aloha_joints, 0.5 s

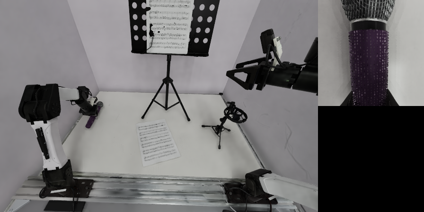R joints 18 55 90 -46 -27 -4, 222 -246 485, 69 70 -18, -71 70 1, 79. L joints 10 118 81 -33 3 9, 449 470 26, 32 2 -95, 1 -100 -2, 37. Camera -178 1 665, 76 1 -65, 3 -100 1
[0.168, 2.060, 1.405, -0.576, 0.050, 0.152, 0.39, 0.320, 0.955, 1.564, -0.800, -0.467, -0.072, 0.84]

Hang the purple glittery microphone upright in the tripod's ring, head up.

[0.120, 1.740, 1.343, -0.749, 0.108, 0.163, 0.00, 0.320, 0.955, 1.564, -0.800, -0.467, -0.072, 0.85]
